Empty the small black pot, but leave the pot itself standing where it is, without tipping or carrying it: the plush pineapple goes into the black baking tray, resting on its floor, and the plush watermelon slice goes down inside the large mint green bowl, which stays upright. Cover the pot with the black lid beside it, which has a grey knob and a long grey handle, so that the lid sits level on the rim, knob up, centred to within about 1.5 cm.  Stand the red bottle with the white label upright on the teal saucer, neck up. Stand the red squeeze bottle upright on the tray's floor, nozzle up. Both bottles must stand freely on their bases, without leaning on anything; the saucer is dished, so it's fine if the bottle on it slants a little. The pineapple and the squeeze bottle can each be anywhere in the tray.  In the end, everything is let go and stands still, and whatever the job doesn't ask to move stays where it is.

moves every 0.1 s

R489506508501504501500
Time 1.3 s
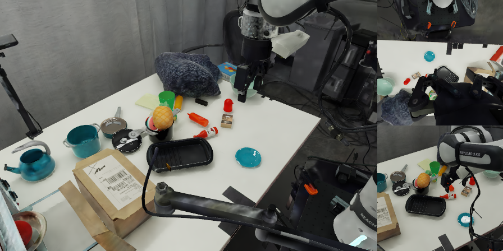C539 R545601403499600490437492423088e633507331

R478513517501508501500
R468519525502512502500
R471516522501511501500
R466516524501512502500
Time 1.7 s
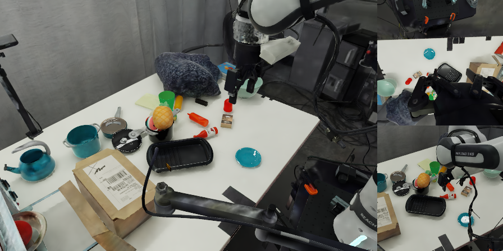C539 R540606407498600493431493428088e628507335

R463515526501513502500
R459516530501514503500
R466512525501512502500
R465514526500512502500
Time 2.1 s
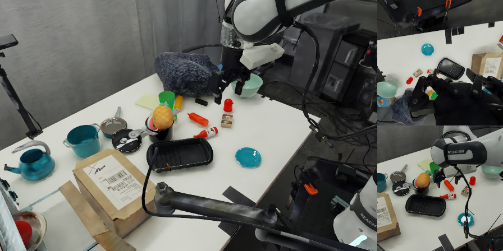C539 R531611414495600495423493436088e620506342

R463515528501513502500
R459517531501515503500
R466513525501512503500
R465515526501512503500
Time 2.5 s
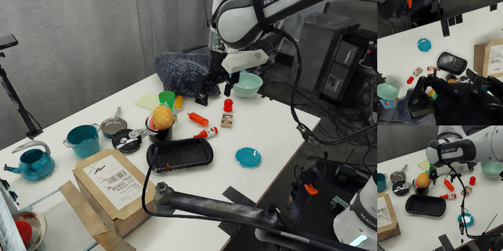C539 R523615420493600497417493445088e612507348

R463515528501513503500
R459517531501515503500
R466513526500512502500
R464515527501512502500
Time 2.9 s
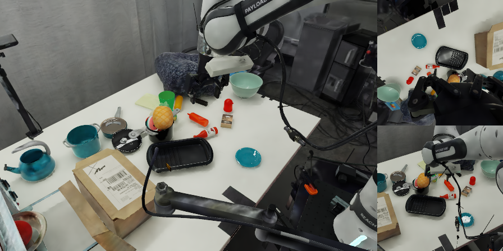C539 R514620427491600500411492455088e604509355

R463516529501513503500
R459518532502514503500
R466515527501511502500
R465516528502511502500
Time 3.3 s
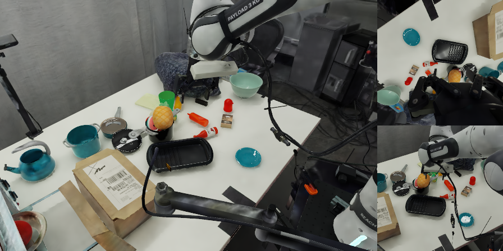C539 R506625433489599502407490465088e597513361

R463517530502512502500
R459518532503514502500
R466514527502511501500
R465517528503511501500
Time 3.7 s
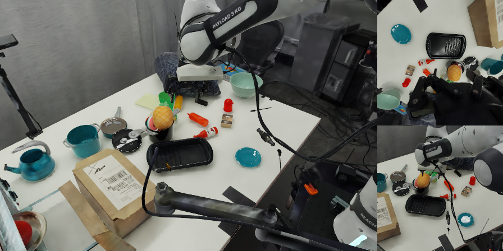C539 R497630440487599504404488476088e590517367

R464519530504512501500
R463521532504513501500
R469518528504511501500
R473519526503510500500
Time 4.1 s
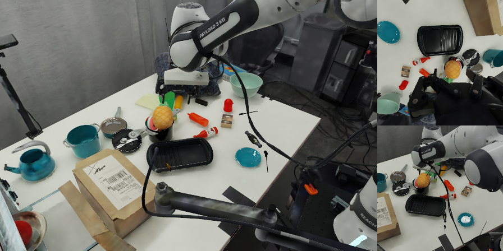C539 R489636446485599506402486487088e583523372

R477518523504509500500
R480516521504508500500
R482514519504507500500
R485512517503506500500
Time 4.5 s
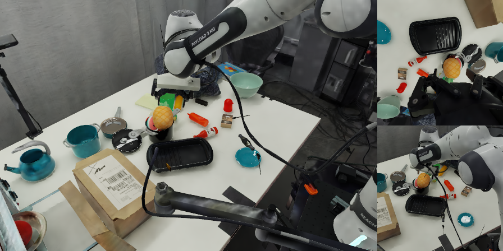C539 R485641449485599508401486494088e578528374

R487509516503505500500
R488507515503504500500
R489506514503504500500
R489506513503504500500
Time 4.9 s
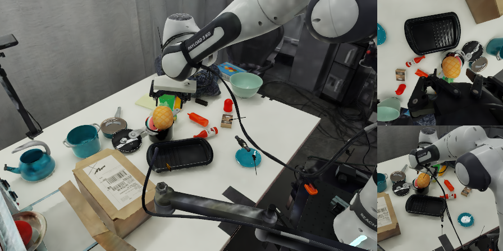C539 R483643451485598509401485498088e576530376

R490507512503504500500
R491505511503503500500
R493503509503502500500
R494501508503501499500
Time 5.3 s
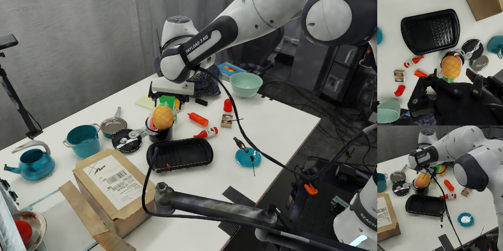C539 R482645452485598510401485500088e575532377

R495499507503501499500
R495499507
R496499507
R496500506
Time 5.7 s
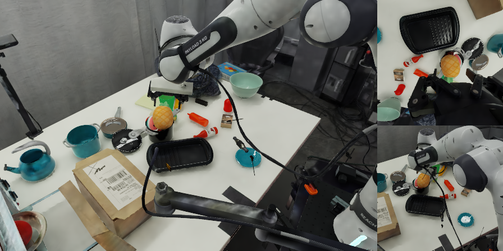C539 R481645453485598512401485500088e574532377

R498500504
R499500502
R500500501
hold
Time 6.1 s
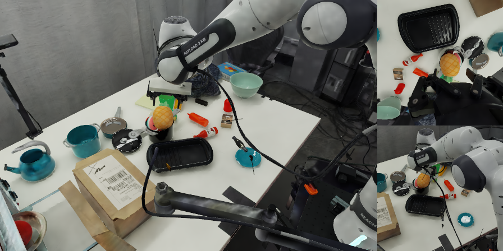C539 R481645454486598513401486500088e573533377

hold
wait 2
R498511503499493500500
R494522507499486500500
R492531510499483500500
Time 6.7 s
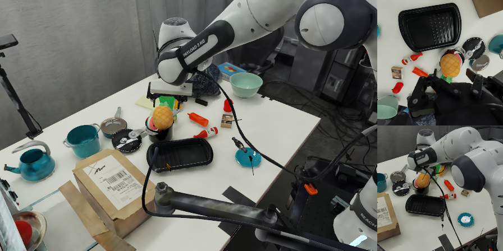C539 R480648455486598512401487494088e572534378

R489536512499484501500
R489534511499489502500
R489531508499493503500
R489528506499495503500
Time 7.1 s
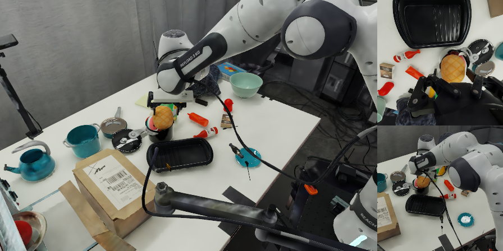C539 R479658457486598511402488485088e569541382

R489526504499496503500
R491517503499497503500
R493510503499498503500
R496503503498498502460
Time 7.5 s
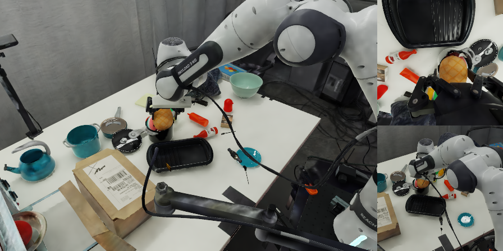C539 R477663458486598511402488484086e567544383

R498499502498498502460
R498498501498498502460
R500498500498498502460
R501489499498498502460
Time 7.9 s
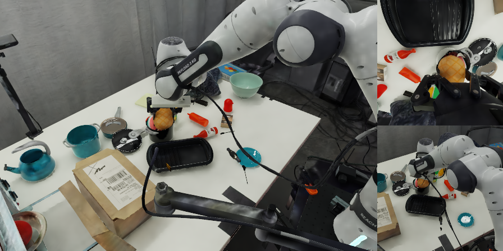C539 R476662458485598512402487484071e567544383

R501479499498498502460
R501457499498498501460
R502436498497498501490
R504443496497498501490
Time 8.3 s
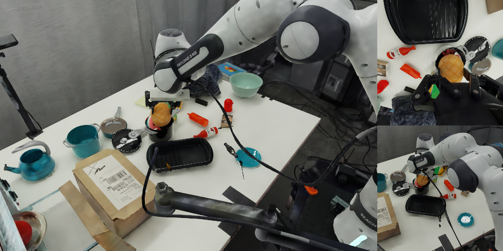C539 R475653460484598512402486484066e568542383

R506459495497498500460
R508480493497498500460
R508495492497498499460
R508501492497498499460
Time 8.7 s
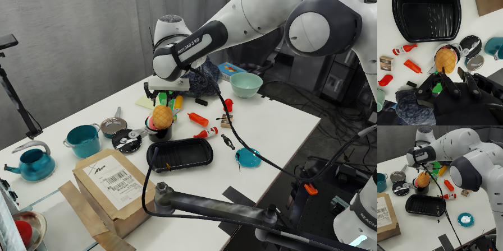C539 R475646460484598513402486484042e570538381

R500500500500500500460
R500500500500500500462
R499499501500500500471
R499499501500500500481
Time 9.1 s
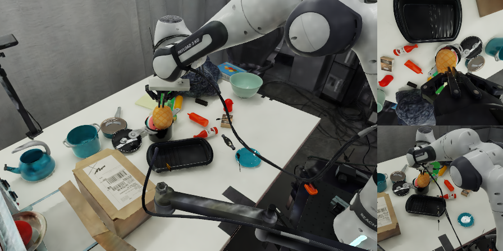C539 R475646460484598512402486484006e570538381

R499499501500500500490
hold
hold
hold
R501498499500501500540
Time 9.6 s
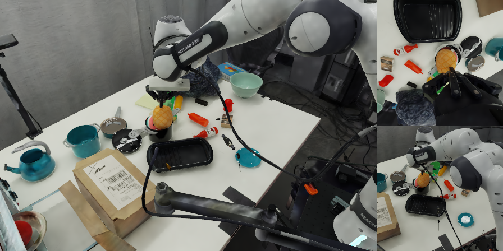C539 R475646460484598512402486484002e570538381

R504497498499503500540
R506496496499504500540
R508495495498505500540
R510494493498506500540
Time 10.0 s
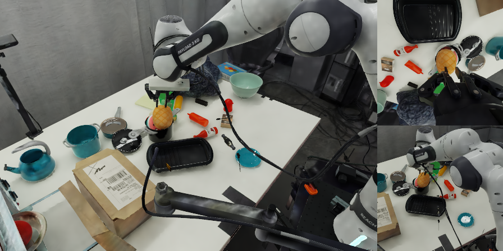C539 R475646460484598512402486486034e571538381

R511493491498506500540
R508507492498505500540
R506519494498504500540
R503524495499503501532
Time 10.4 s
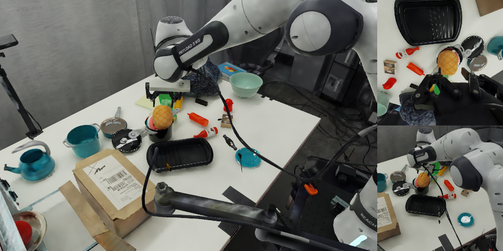C539 R477648459486598511402487489069e571538381

R499527498499503501523
R496526501500503502514
R494524502500502503505
R493517503501502503500
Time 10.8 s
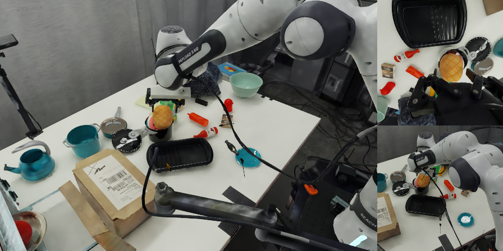C539 R478655458487599510401488489088e569541382

R492513504501502503500
R492511504501502503500
R491510504501502503500
R490511505501502503500
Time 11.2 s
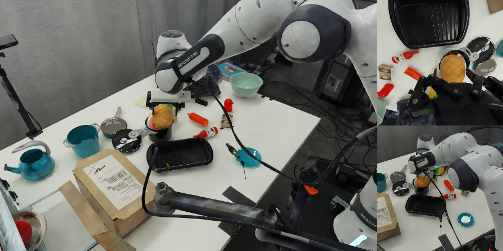C539 R478658458487599510401488489088e568542383

R490511505501502503500
R490512505501502503500
R490509505501502503500
R491506504501502503500
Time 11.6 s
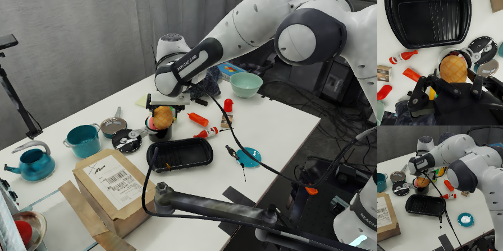C539 R478661459487599510401488489088e567544383

R491503504501502503500
R491502504501502503500
R492501504501502503500
R492502503500502503500
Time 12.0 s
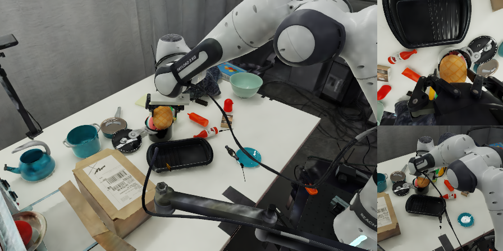C539 R477661459486598511401487489088e567545384

R493502502500502503500
R495502502
R497501501
hold
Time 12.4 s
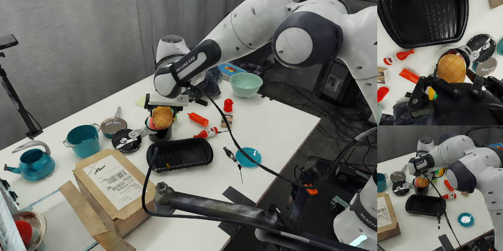C539 R475662460484598511402485491088e567546384

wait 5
R501503499
R501506499
R501509499
R501511499
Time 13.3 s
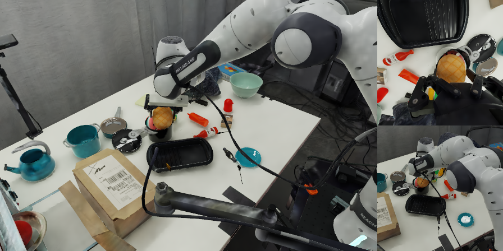C539 R475663460484598511402485491088e566546384

R501509500
R501506500
R500503500
hold
